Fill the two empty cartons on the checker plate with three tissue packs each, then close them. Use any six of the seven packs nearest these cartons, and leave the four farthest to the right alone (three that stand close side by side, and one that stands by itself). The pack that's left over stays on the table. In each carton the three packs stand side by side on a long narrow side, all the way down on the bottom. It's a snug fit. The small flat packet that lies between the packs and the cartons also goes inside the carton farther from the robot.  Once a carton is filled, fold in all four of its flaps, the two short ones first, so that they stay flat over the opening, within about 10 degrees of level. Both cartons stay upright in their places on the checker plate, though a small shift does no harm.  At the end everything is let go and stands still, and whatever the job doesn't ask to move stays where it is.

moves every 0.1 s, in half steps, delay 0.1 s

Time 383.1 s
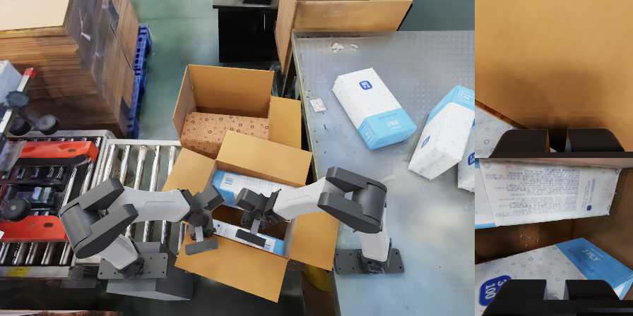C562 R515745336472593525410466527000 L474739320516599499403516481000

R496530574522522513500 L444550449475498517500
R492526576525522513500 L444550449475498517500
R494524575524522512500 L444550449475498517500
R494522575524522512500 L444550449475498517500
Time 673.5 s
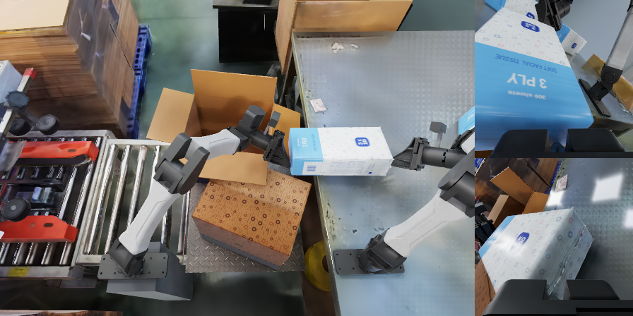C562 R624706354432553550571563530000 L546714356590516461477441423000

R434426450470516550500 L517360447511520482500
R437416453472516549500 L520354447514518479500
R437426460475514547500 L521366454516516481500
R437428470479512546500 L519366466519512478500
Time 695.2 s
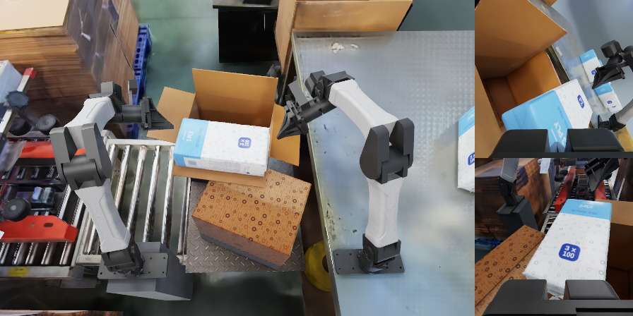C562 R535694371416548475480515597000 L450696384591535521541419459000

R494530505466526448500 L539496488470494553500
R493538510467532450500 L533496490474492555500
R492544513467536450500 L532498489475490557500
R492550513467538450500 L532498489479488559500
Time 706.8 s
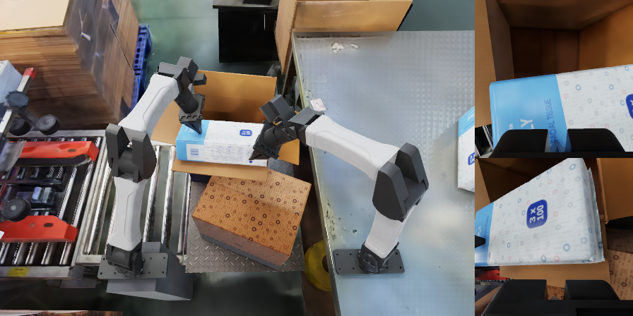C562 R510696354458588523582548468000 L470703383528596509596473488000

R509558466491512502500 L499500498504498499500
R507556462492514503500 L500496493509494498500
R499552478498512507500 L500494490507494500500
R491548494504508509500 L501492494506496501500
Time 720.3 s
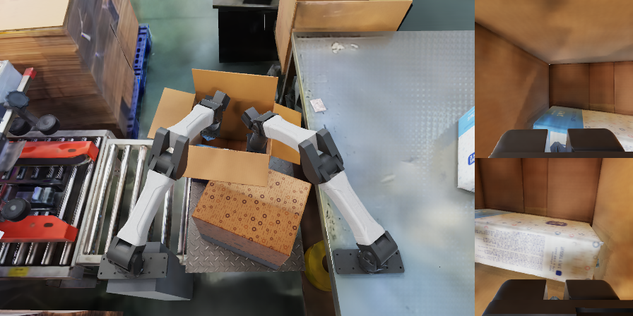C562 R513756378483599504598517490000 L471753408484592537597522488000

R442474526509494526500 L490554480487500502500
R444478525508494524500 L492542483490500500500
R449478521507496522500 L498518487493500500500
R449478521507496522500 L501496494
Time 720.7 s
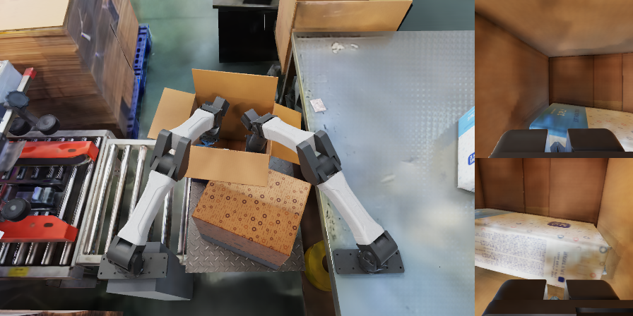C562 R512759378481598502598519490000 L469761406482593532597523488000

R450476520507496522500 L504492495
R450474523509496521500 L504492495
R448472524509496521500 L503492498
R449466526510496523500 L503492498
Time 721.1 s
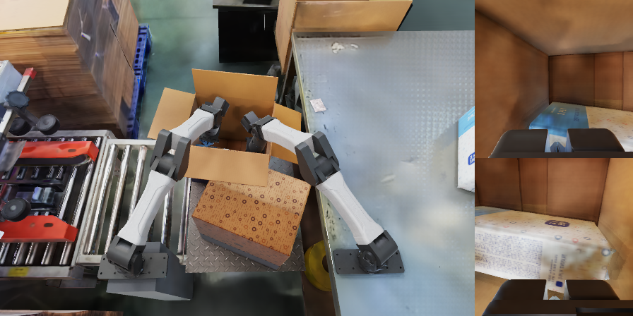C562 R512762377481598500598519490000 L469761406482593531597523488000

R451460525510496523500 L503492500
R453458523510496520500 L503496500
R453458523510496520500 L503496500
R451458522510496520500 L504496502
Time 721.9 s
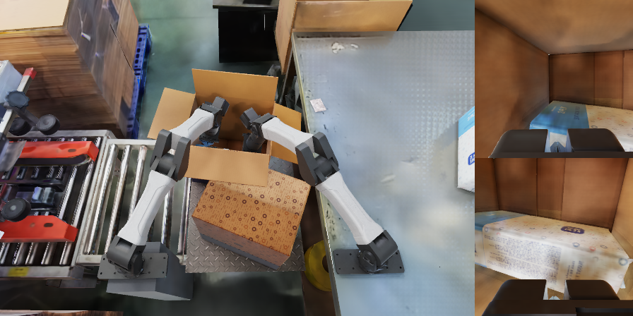C562 R508759381473596503596527491000 L469760405482593531597523488000

R494490499 L501496502
R496490498
R497490500
R499490498
R497490500
R499490498
R499490498
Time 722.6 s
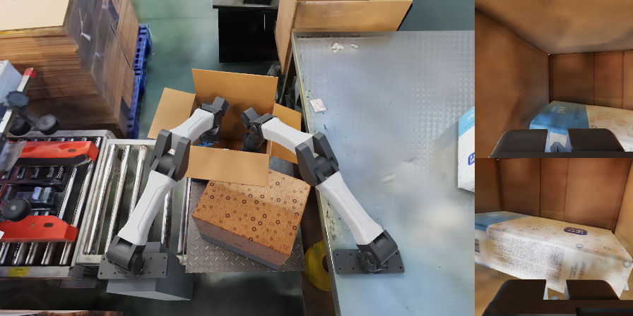C562 R507759381472596504596528492000 L469760405482593531597523488000

R500492500
R501492502
R501496502
R503498500
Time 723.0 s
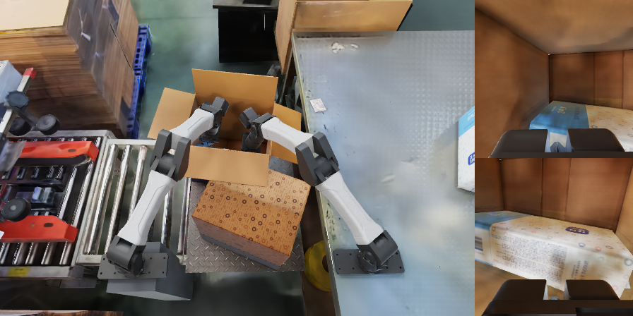C562 R506758381472596504595529492000 L469760405482593531597523488000

hold
R504502499
R503502500 L501496504
L501496504
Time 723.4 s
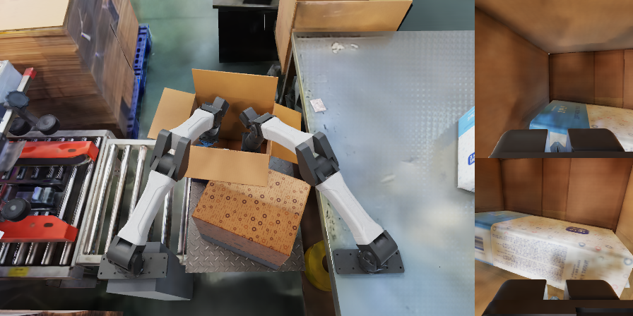C562 R506758381472596504595529492000 L469761405481593530596523488000

L501496504
R503500500 L502504503
R503498500 L501510502
L501518502
L501524502
L502534496499500498500
L500546490496500498500
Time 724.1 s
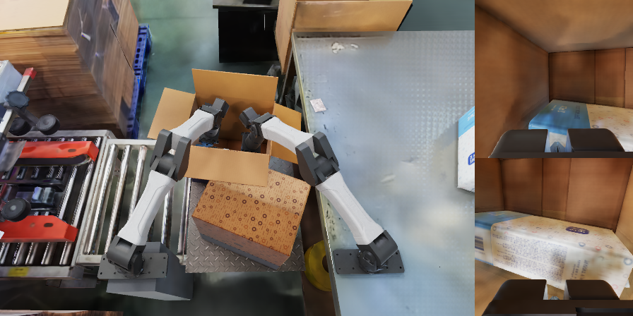C562 R506757381472596504595529492000 L469762405482593531596523488000

L495560476490500500500
R502502499 L492570466486500501500
R502506499 L496560488496500501500
R502508499 L498550511504500499500
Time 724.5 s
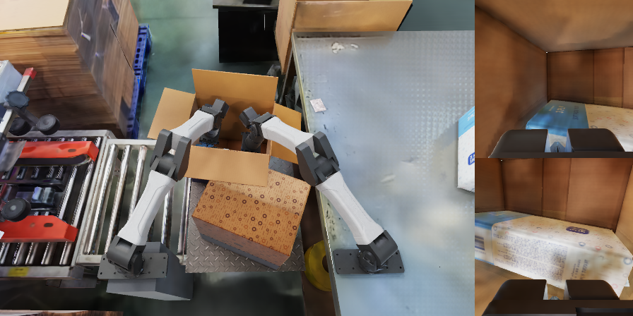C562 R506757381472596504595529492000 L469763404483594530597522487000

R502510499 L499552518509502498500
R502514499 L496554518510504500500
R500514500 L493560510507504502500
R500516500 L490558503504506505500
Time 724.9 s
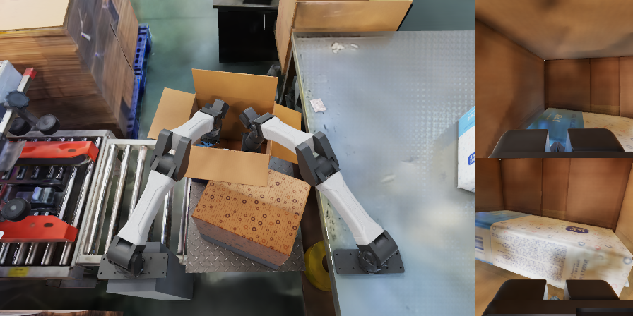C562 R507757380472596504596529492000 L470764407485592535597520488000

R500518503 L490556500501506504500
R498520504 L488558497501506504500
R496530505501500502500 L487558490496504505500
R495542506 L487556482494502505500
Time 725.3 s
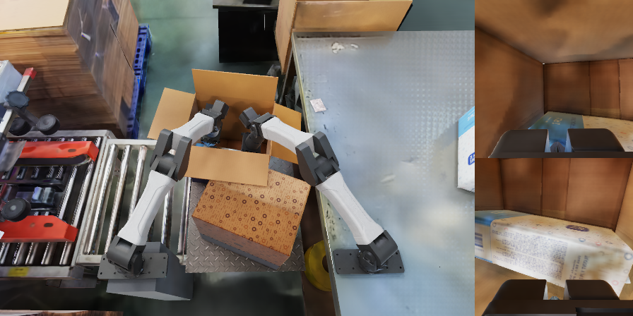C562 R507757380472596504596528492000 L471765409486591538597520486000

R496554508 L487556480492500506500
R498564507 L487556480491500504500
R498574504 L487556480491500504500
R502582499 L487556480491500504500
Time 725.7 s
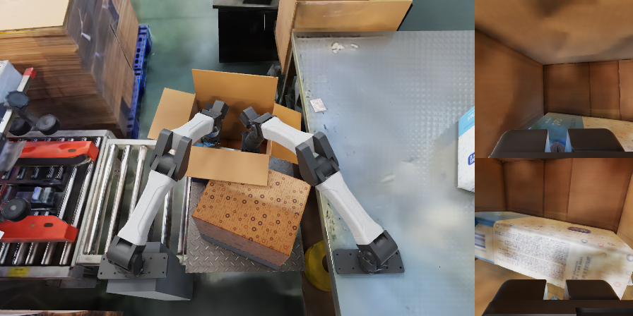C562 R506758381471595505595530492000 L471765409486591538597520486000

R506576495 L487556477491500504500
R507566492496500498500 L486554475491500504500
R506558495 L488548474489498506500
R509558496 L489542473488498504500
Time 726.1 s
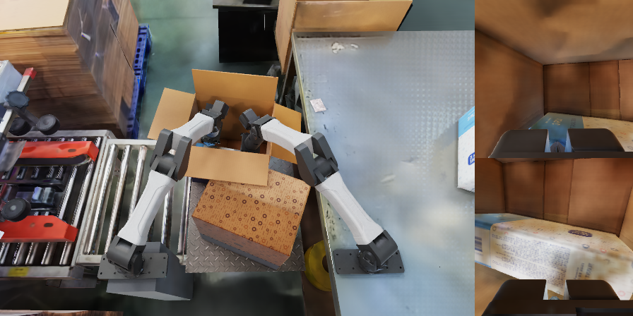C562 R506760382470595506595530493000 L471765409486591538597520486000

R510558497498500497500 L491526479491498504500
R510556500 L493510488494498505500
R510554500 L494496495496498505500
R511554502499500496500 L491480502499498506500
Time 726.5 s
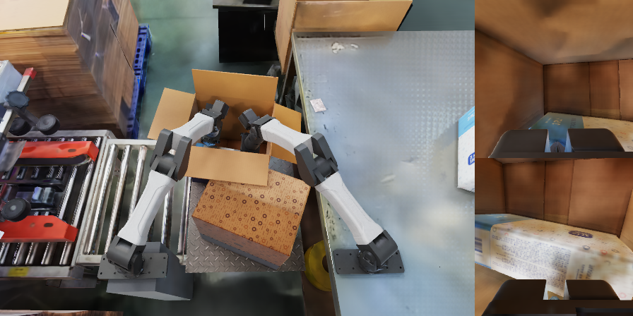C562 R505760382470595507595531493000 L471765409486591538597520486000

R510554500 L492472493495496504500
R512556499 L491462482492496503500
R512554499 L488462454478492504500
R510554497 L485462424465488504500
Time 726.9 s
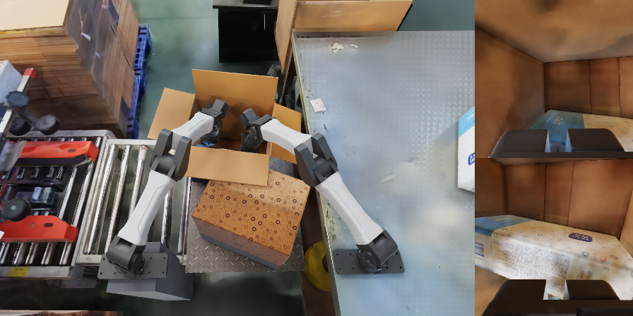C562 R505760383470595507595531493000 L470764408485592536597521486000

R510554497 L487460430467490503500
R510554497 L490466437471490502500
R510552497 L495466446473490501500
R508540494 L502474476487494500500
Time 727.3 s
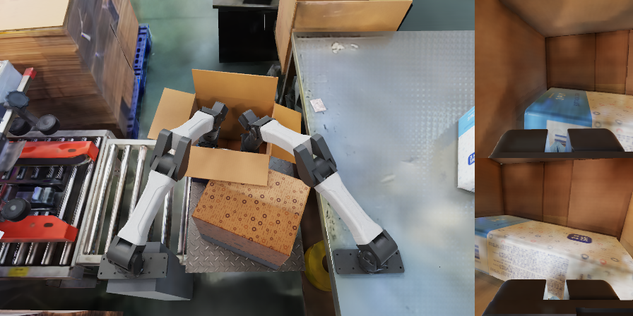C562 R505763382471595507595530493000 L468763398481596520597522486000

R503522498 L506488501499496498500
R503520498 L502510499
R504518499 L498520491496496498500
R505516504502502499500 L497536480489496498500
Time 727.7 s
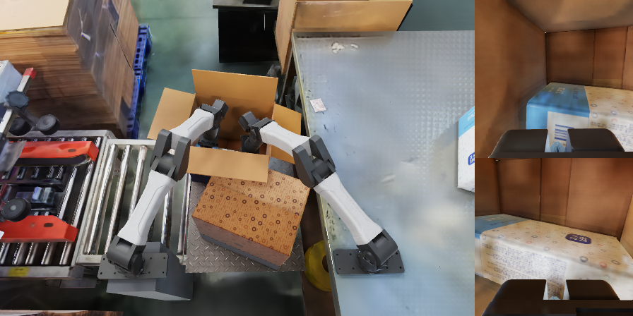C562 R505765382471595506595530493000 L468761398482596519597521487000

R506512508505502496500 L495552466483494498500
R509512521510504497500 L493562458478494497500
R509512536515506496500 L491562452475494497500
R508510547520506497500 L491542464480494497500
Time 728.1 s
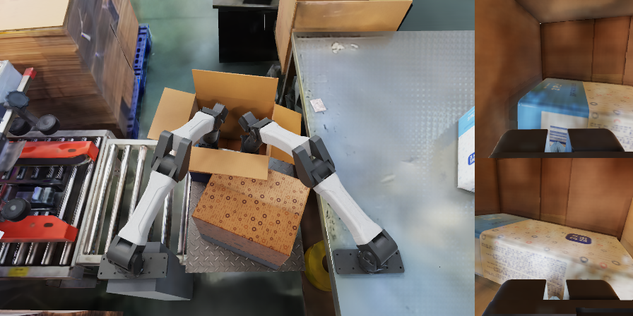C562 R505765383470595506595530493000 L468766395483597515597519486000

R510508560524508499500 L491538464482494496500
R510508560524508499500 L491538462480494497500
R509508558523508497500 L491540459479496496500
R509506561528510497500 L491536462480496497500
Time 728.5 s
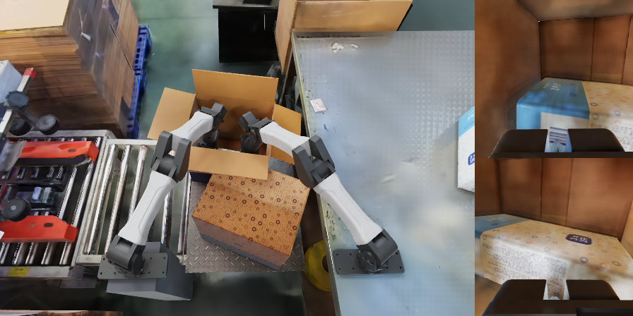C562 R505765383470595507595530493000 L468766395485598513598517487000

R510504566529510495500 L491534462480496497500
R512504572532512493500 L493532468484496499500
R512502579537514489500 L494528472487498502500
R514500588545516486500 L495526474491498504500
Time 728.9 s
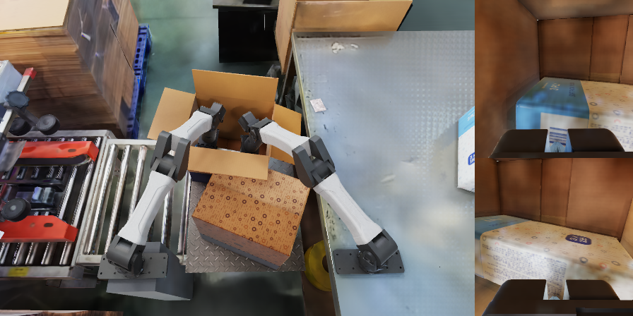C562 R505765383471595508595530493000 L468766395486598512598515487000

R515496599550518483500 L495522476492498506500
R517496605556520481500 L494522479492498506500
R517494612558522481500 L491522482493498508500
R520494613557522482500 L491522482495498506500
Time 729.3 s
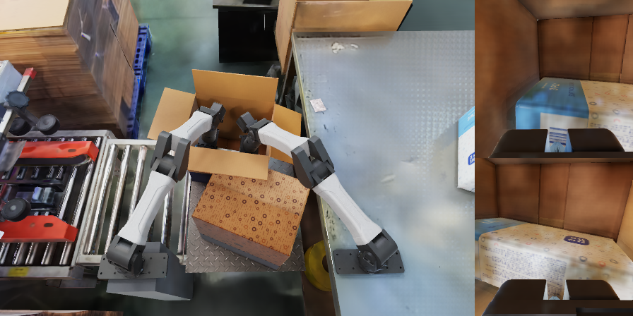C562 R505766384475596512597525494000 L468766395486598512598515487000

R520494613556522485500 L491524482495498506500
R518498594543520490500 L490522480492498506500
R519502578532516496500 L490520483494498505500
R514506545517512500500 L488514484494496505500
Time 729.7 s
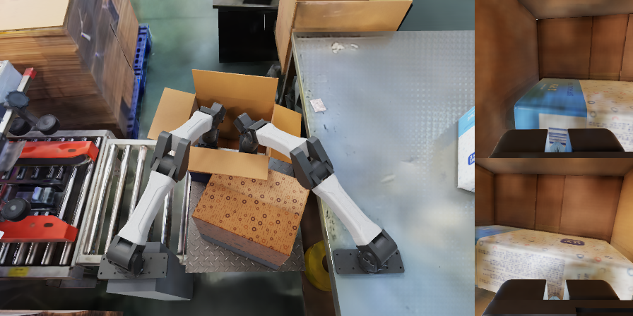C562 R506766385481597517598520495000 L468766395486598512598515487000

R512508519506508501500 L489510486495498506500
R511512504498506501500 L492508486495498506500
R511506492494504505500 L493492490496498505500
R511504482486502508500 L491478494498498507500
R511504479486502508500 L489474496498498507500
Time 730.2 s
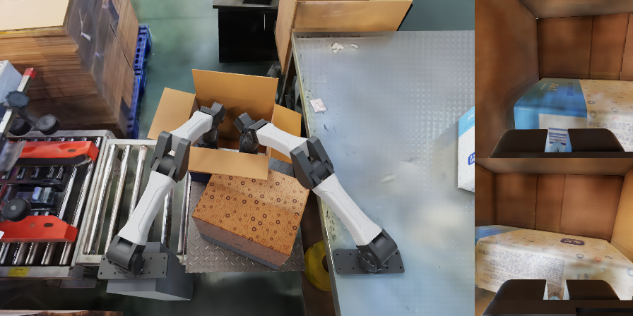C562 R506766385479596516597522495000 L468766395486598511598515487000

R508476484489502506500 L490460497
R504450485494502502500 L493448500501498504500
R504450485 L494450502
R505452486494502499500 L495454506
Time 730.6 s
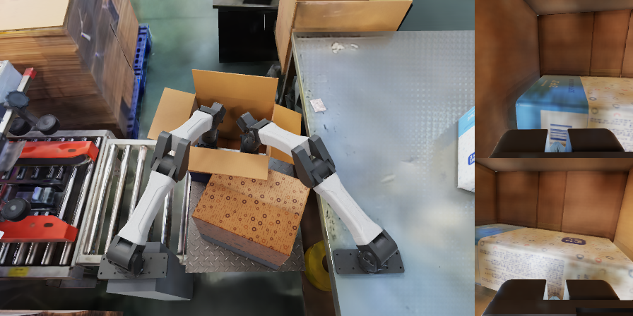C562 R506765385476596515597525494000 L468765394485598509598516487000

R505454486494502499500 L496454508
R505454486494502499500 L496454508
R505454486494502499500 L498454507
R505456486494502499500 L498454507
R504458489494502499500 L499458508505500504500
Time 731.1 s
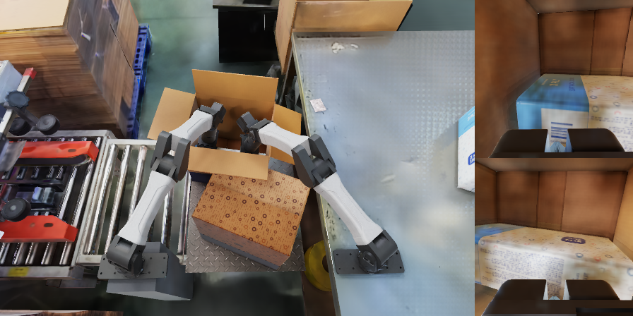C562 R507765384477596514597524494000 L468764393485598509598516487000

R501462494 L499468508
R495466504 L498486504
R489472508504502505500
R490482510504502505500 L498506497
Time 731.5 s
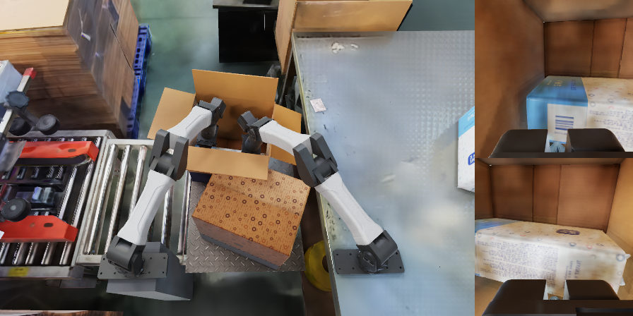C562 R508761382479597511597522493000 L467758395484598512598517488000

R494494505 L499506498
R497504502 L499506498
R497506502 L500506500
R498506501 L503506500
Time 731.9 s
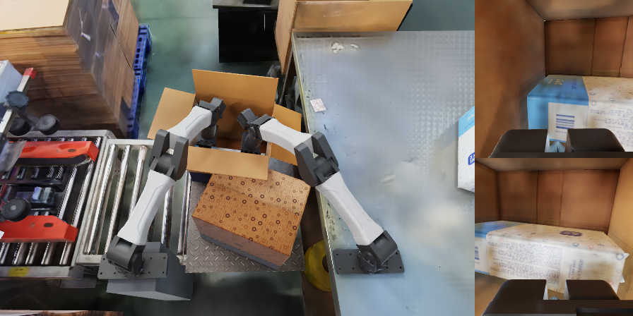C562 R507759383478597513597523492000 L467758395484598511598518488000

R498506501 L503506500
R497506502 L501506502
R496506501 L500506500
R496506501 L500506500
R497506502 L500506500
R498506501 L500506500
R498506501 L500506500
R492500493497498502500 L506512531516504501500
R490496483492498506500 L508518560531508501500
R488492481492498506500 L510526573540508503500
R493492480489500506500 L512528572538510504500
R496494485492500503500 L512518556530510503500
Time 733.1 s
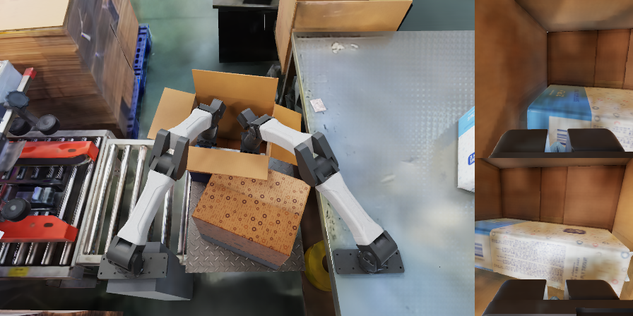C562 R506758382475596511596526492000 L467762399482596520597520489000

R500494487494500502500 L514518542522510499500
R502496489 L508532511508508501500
R503498490 L502546489497508502500
R504498492 L499548486497508502500
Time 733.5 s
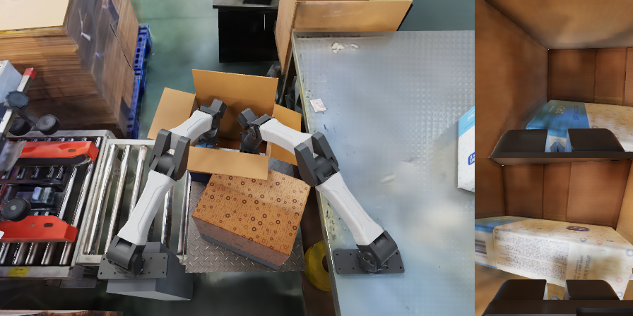C562 R505758381473596509596528492000 L468764405483594529597521490000

R506500491 L500552487497508502500
R505502494 L503546500503508500500
R505506494 L505536516510508500500
R502506496 L504538519510510500500
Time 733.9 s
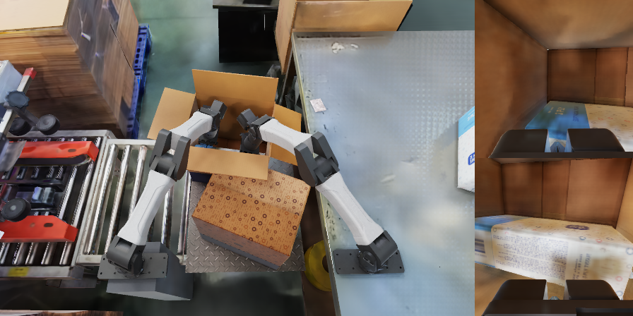C562 R505758381473596508596527491000 L468765405483594530597521489000

R502508496 L504538522513510500500
R503510498 L503542520511510502500
R503512498 L502546513508510501500
R502516499 L501548504506508501500
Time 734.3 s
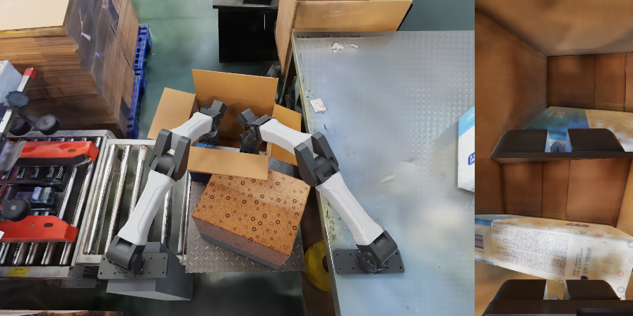C562 R505758381473596508596527491000 L468766407484593534597521488000

R498522501500500500500 L499552496501508502500
R500536503 L498550487498506501500
R498550504 L497550480494506502500
R498562504 L496550475491506502500
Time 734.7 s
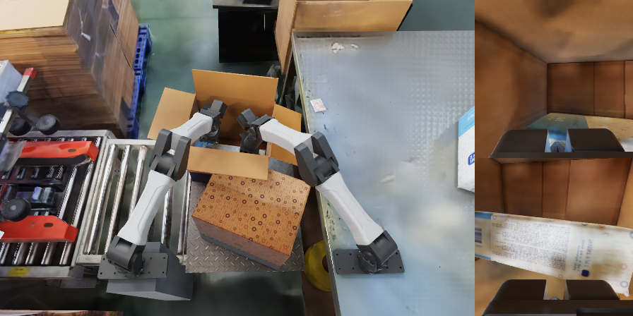C562 R505759381473596509596528491000 L469766410484591539597522489000

R498574501 L495550471490506503500
R502570499 L495550471488506501500
R500560500 L497550470488506501500
R500542503 L497548467488504501500
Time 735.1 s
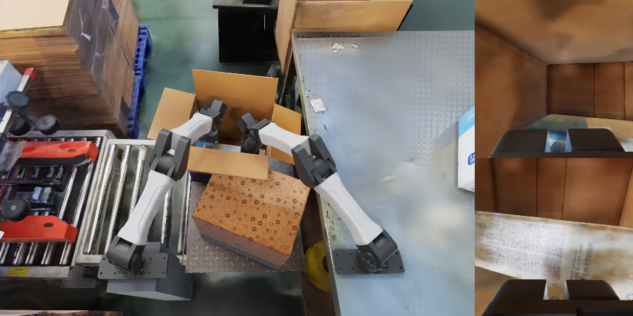C562 R506765380474596508596527491000 L469766410484591539597522489000

R501532502502500499500 L498546464486504501500
R503530500 L497538462486502501500
R506530501 L497530460484502502500
R505530504500500497500 L499516466487502502500
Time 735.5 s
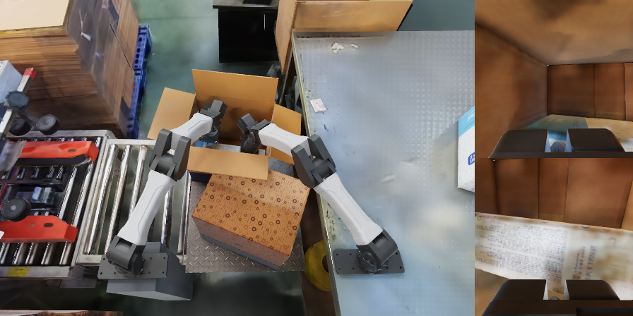C562 R505765381473596509596528492000 L469766411485591539597522488000

R506530505502502499500 L499500473488502501500
R507530502 L500486477490502503500
R507530502 L498472481492502503500
R507530500 L496466468484500502500
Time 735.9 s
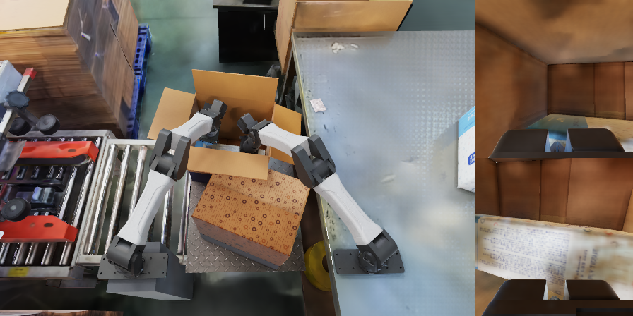C562 R504765382472596510595529492000 L469766410484591539597522488000

R506532498 L494458459480498500500
R506530498 L492458436469494499500
R507532500 L492460413458490497500
R507528502 L495460424463492498500
